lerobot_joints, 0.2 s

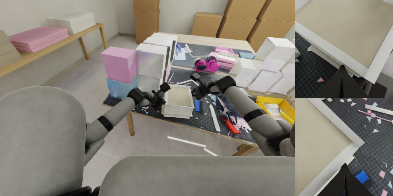R joints -15 34 -12 -99 5 51 -39, 611 -221 80, 48 36 -80, 62 -79 2, 0. L joints -14 26 -36 -109 6 45 -29, 535 -31 79, 37 -62 -69, -87 -49 -2, 0. Torso joints 703. Base. Camera 63 60 604, 70 0 -72, 1 -100 0
{"right_j1.pos": -15.0, "right_j2.pos": 34.0, "right_j3.pos": -12.4, "right_j4.pos": -99.3, "right_j5.pos": 5.4, "right_j6.pos": 51.3, "right_j7.pos": -39.3, "right_grip.pos": 0, "left_j1.pos": -14.0, "left_j2.pos": 25.5, "left_j3.pos": -36.3, "left_j4.pos": -108.6, "left_j5.pos": 5.7, "left_j6.pos": 45.2, "left_j7.pos": -28.9, "left_grip.pos": 0, "t1.pos": 703.3, "forward.pos": 0.0, "left.pos": 0.0, "turn_left.pos": 0.0}

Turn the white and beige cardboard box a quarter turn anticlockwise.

{"right_j1.pos": -18.4, "right_j2.pos": 32.6, "right_j3.pos": -14.6, "right_j4.pos": -94.4, "right_j5.pos": 3.0, "right_j6.pos": 48.7, "right_j7.pos": -41.8, "right_grip.pos": 0, "left_j1.pos": -12.0, "left_j2.pos": 25.4, "left_j3.pos": -36.5, "left_j4.pos": -111.1, "left_j5.pos": 5.8, "left_j6.pos": 46.7, "left_j7.pos": -25.4, "left_grip.pos": 0, "t1.pos": 703.3, "forward.pos": -0.1, "left.pos": 0.1, "turn_left.pos": 0.0}
